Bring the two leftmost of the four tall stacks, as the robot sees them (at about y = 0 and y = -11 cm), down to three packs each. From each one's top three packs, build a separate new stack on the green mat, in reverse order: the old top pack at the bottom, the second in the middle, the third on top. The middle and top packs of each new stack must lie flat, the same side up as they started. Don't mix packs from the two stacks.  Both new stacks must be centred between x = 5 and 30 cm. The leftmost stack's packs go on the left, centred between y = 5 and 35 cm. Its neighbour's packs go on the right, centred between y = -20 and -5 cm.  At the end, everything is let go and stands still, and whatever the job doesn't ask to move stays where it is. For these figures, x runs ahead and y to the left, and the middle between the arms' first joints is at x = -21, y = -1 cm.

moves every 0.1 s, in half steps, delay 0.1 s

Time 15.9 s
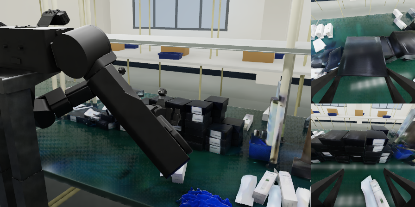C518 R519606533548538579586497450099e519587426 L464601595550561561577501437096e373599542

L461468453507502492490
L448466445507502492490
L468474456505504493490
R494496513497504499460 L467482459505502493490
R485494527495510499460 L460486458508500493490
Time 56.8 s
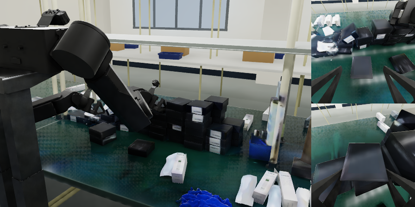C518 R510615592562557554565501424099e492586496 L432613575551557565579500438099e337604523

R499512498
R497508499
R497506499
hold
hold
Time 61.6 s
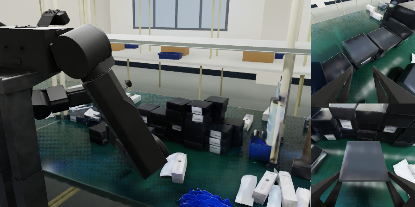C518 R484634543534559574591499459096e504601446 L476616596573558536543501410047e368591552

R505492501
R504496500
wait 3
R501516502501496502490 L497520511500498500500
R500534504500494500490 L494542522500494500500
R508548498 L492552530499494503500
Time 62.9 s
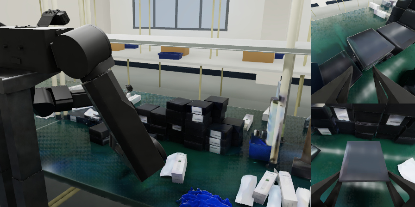C518 R486644544533558575592498461096e503602444 L476624605573557537545501410047e371589555

R492508502501500502514 L497506539
R493508500501500502505 L494506542
R494504497 L493506543
R491504492 L492506542
R489500485 L492508534
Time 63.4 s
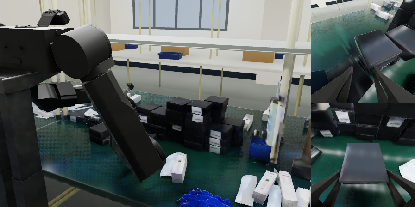C518 R486643545533556576592499461099e502602444 L477624614574557536544501410047e375584558

R490496478 L493508525
R487486473 L489492509
R488476470 L484476496
R491464473 L491458489494488494540
R488454479 L500448488491478489540
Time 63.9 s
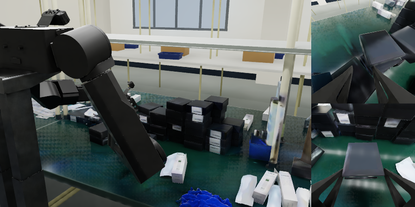C518 R485640541533557575592500460099e503601442 L477622616572559537547500412054e377583559

R492440491 L516460472488474486539
R495432499 L540466454487474485519
R501422513 L554472441488484484508
R504426519 L542478453493492488500
R502438515 L511486482497490495500
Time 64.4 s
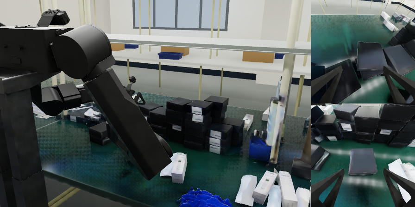C518 R485627540532559574592500460099e507598443 L483615610568557546564485424098e381589553

R502456508 L498494497499492498500
R501466506 L499498494
R501470506 L504498491e505512485
R501472506 L504500491
R500476504 L501500490
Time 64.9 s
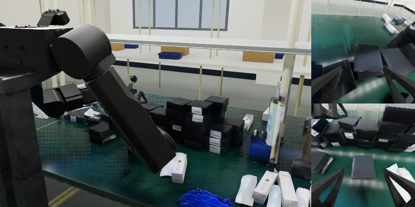C518 R486619542532558575592500461099e510596447 L484613609566557549567484427098e383590551

R501478502 L499504494
R501478502 L497504495
R501480502 L497504495
R500488500 L500504493
R500492500 L504506491
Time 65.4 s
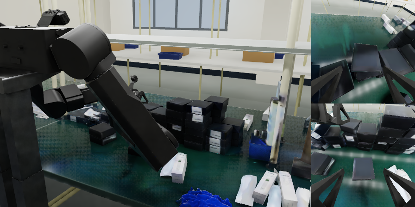C518 R486615543532558575592500461099e511595449 L485613609567557548567483427098e384591550

R499496498 L502504492
R499494498 L499504494
R501496497 L495506499
R501494497 L495506499
R500496500 L493506500
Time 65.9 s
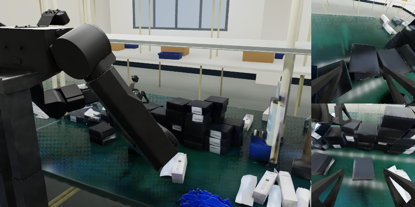C518 R486615543532558575592500461099e512594449 L486613608567556548566483427098e385591550

L495504499
L497502499
hold
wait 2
L500508507500498500500
L502518512500496500500
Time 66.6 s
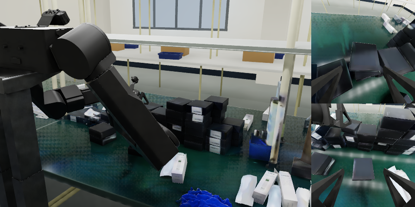C518 R486615543532558575592500461099e512594449 L486614607567557548567483427098e385591549

L504526511
L509532508498496501500
L513524502
L515520498
L514510497
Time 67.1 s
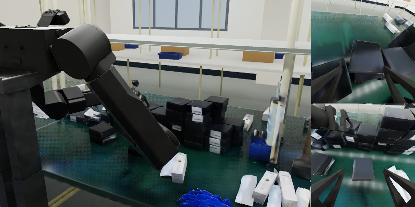C518 R486615543532558575592500461099e512594449 L487619609566556550568483429098e387592548

L510504497
L511498496
L513498495
L516498491
L516500491
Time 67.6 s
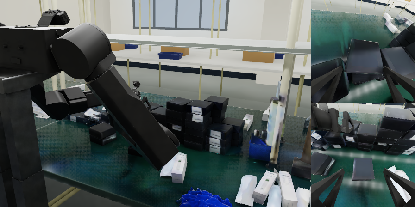C518 R486615543532557575592500461099e512594449 L488620608566556550569483430098e388592548

L514500492501500502500
L512504493
L511506491504500507500
L509510492508500509500
L513510490508500509500e512488509
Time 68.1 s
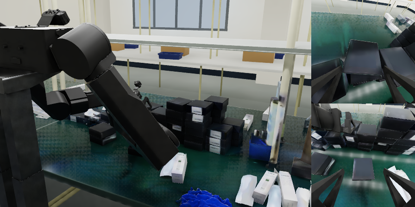C518 R486615543532557575592500461099e512594449 L490620607564556553570486430099e390592547

L511512491509500511500e513486511
L511508496510502513500
L504508502509500511500
L501508509507500508500
L499508510503502505500
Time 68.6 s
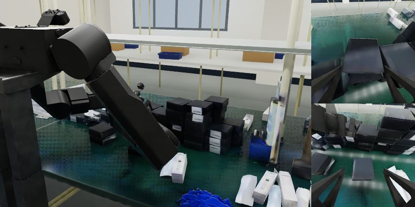C518 R486615543532557575592500461099e512594449 L491622606558557558572497430099e392590548

L498504513
L496506514
L496510516
L496512514
L496514514
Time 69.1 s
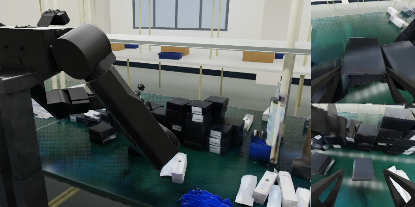C518 R486615543532557575592500461099e512594449 L491624606559557558570499429099e392590548

L498514513
L499512510
L498508508
L498504508
L500504507
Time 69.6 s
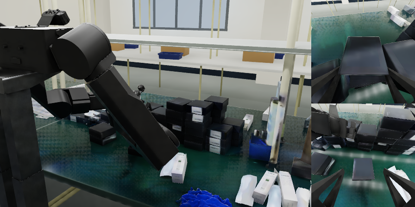C518 R486615543532557575592500461099e512594449 L491625607559557558570500429099e393589549

L500504507
L499502505
L498502504
hold
hold
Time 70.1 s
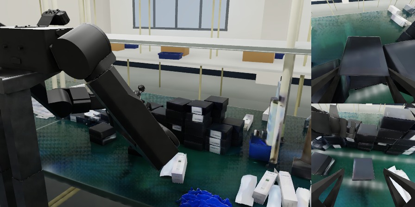C518 R486615543532557575592500461099e512594449 L491625608558557558571499429099e393589549

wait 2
L500500500501500502481
L499498498501500502481
L489478504502496499485
L479462507500490500485
L467442503503486498485
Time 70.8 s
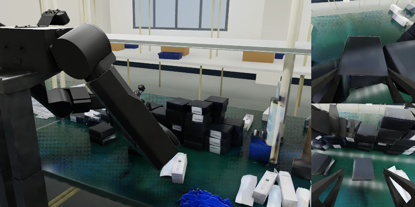C518 R486615543532557575592500461099e512594449 L490625608555560558573500431096e393589549

L460424498507484496490
L458434475507494492490
L459452457508504491490
L453464453508506493490
R506500510499506498460 L446472455506506494490
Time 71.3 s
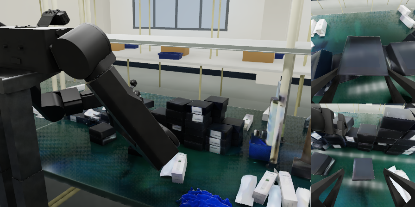C518 R486615543532557575592500461099e512594450 L477618605548561563579501439096e383594547

R513502523499510494460 L449470451508506493490
R513504534498512492460 L452466449507506492490
R506514522495508496471 L476466466507506492490
R511516528496512493487 L471468466508506493490
R523516535494518490500 L460468458506504494490
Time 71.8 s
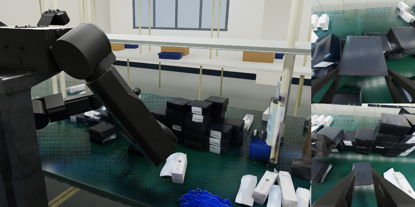C518 R488613548540556573589496454037e510594456 L464620595549561562578500438096e369600542

R521514553496520489500 L443470449506504494490
R513512534498514492500 L465480463506504494490
R516520528493514492500 L468476465506506494490
R523518533493520488500 L462470462508506493490
R524512551495522487500 L444470451508506493490
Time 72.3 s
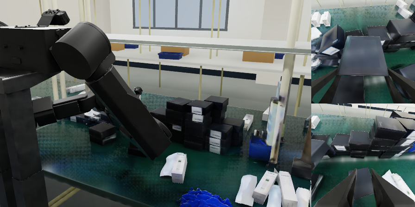C518 R493614556554553565581489442035e506594467 L454620587551561561577500436096e358602537

R511512535496512493500 L460480466504504495490
R517516530495514491500e469508530 L463484471504502495490
R524518530494518490500e462510531 L459478477507502492490
R522522534493520492500 L451480475508504493490
R515514530494516494500 L452492477
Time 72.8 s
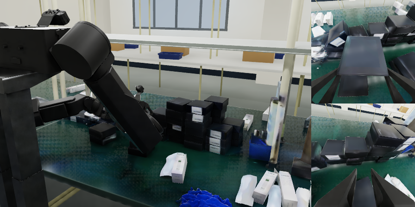C518 R496614565566549557571482432035e500594477 L443621580552559562576501435096e346603532

R521510525496514493500 L468488481e464502473
R520510519496512493500 L480480486502502492490e473502476
R514512513495510496500e473508513 L482480492502500492490
R511508512496510498500e473510509 L485480495504502495490
R508516507497508502500 L485480497506502494490
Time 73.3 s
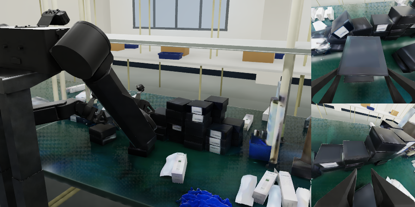C518 R500613571573546550564478426035e494593484 L435626576551561561576501435096e337603526

R506520506495506499500 L488480495506502494490
R509518504495506499500 L487480494504502495490
R506518506495506499500 L489480493503502494490
R504510507497506499500 L490480494503502494490
R505508504e485506502 L496476498504502495490
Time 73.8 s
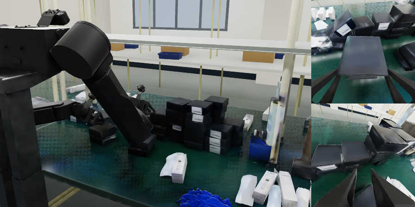C518 R500615572576546547561476424035e491594486 L431627576552560561576501435096e334602525

R504508500e489508497 L501474497504502495490
R502514496 L502472496504502495490
R500516496 L503472498504502495490
R500516496 L505472497503502494490
R498514497 L505472497506502494490
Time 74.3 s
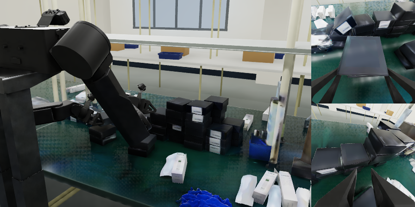C518 R501614573577545546559477423035e490594487 L431627575552560561576500435096e333602525

R498512497 L502478499504500495490
R498510497 L499490498
R499504498 L498494501
hold
hold
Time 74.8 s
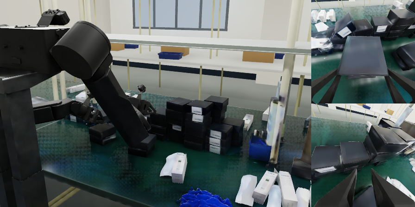C518 R501615573577545545559476423035e489594487 L432624575554558561575500434096e333602525

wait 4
R494522510 L495518496500496500490
R490544522500498500500 L492536491500492500490
R489552525 L496554489497494502490
R499544522 L502562492
R512522525 L503554494
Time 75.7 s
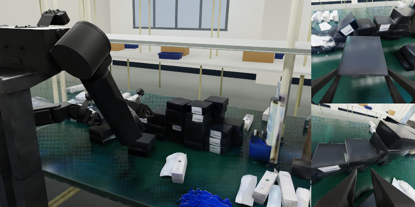C518 R499622578576545547561477424035e484595489 L429628575552556565578501437096e332602522

R511508528 L506544494
R509496536 L507534492
R509484543 L508530491
R509484543 L507524492496500500514
R511488540 L508522491496500500505
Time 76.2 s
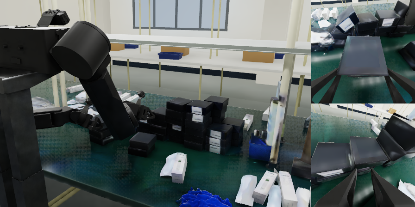C518 R499625585576546546561476424035e479593495 L429633576551556565578502438096e333603521

R513490539e497464543 L507518489
R512490537e495460544 L505516488494500501500
R516482532500500493500 L500510484494500501500
R511488524 L495504480
R502476508 L490494474
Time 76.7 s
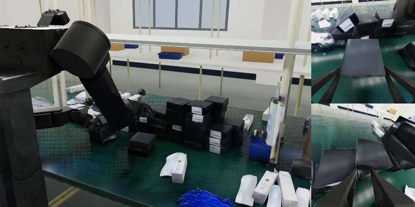C518 R500625592576546546561476424035e476587502 L429632575551556565578501438099e332603521

R498462497 L487490473
R505440504504498502540 L486478480
R515434510504498511540 L488466486
R531438514506500510540e555468508 L498462488
R528446521508498507531e544468512 L503466489
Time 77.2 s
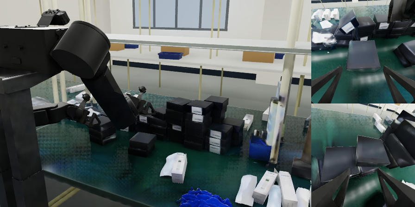C518 R499622591571556542562478425074e479586503 L427625571551557565578500438099e330602520

R519460517505498504519 L507476489
R509476508504500502507 L505490493
R513476506 L509492495
R514476504 L509494495
R514476504 L511490496
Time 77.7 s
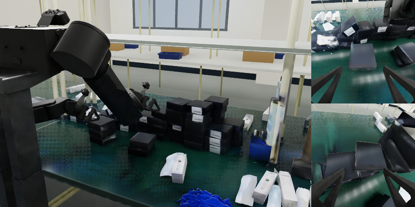C518 R501619593569558543563481424098e484582504 L426619570550557565579500438099e330602520

R516474504 L514492492
R514474504 L515494489e513508495
R515474503 L515494489
R515474505e524484502 L516498491
R513476506e521484504 L514502492
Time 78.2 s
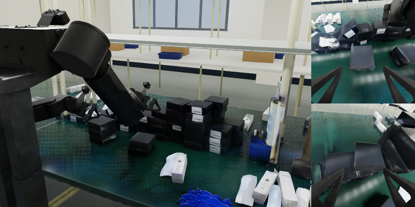C518 R502618592569559543563482424098e485582504 L427616569550557565578502438099e331602521

R514472508504498495500 L513504495
R512474505 L512506493
R512476505504500495500 L512506493
R509482504 L510506494
R502490503 L510506494
